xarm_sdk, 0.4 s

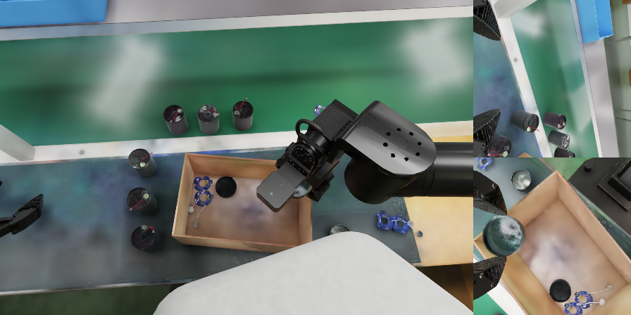R 347 -119 193, 0 0 -100, 74 67 0, 58. L 371 463 218, 75 -26 -60, -35 -94 -2, 92. Camera 148 28 861, 38 -2 -93, -7 -100 0
right.set_servo_cartesian([347.1, -118.7, 192.8, -179.9, 0.0, 131.9])
right.set_gripper_position(536)
left.set_servo_cartesian([370.6, 462.7, 218.4, -177.9, -52.8, -22.0])
left.set_gripper_position(850)

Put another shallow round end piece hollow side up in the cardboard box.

right.set_servo_cartesian([342.6, -100.1, 191.0, -179.9, 0.1, 131.4])
right.set_gripper_position(472)
